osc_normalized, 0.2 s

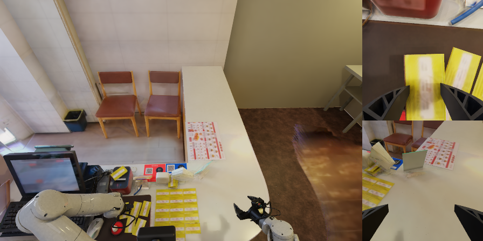R 264 -418 232, 77 30 -56, 37 -93 2, 89. L 299 256 56, 20 3 -98, 15 -99 0, 51. Camera -72 -67 1217, 70 -3 -72, -3 -100 1

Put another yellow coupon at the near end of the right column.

[0.000, 0.000, 0.000, 0.000, 0.000, 0.000, -0.99, 0.002, -0.002, 0.000, -0.004, -0.001, 0.001, -0.03]
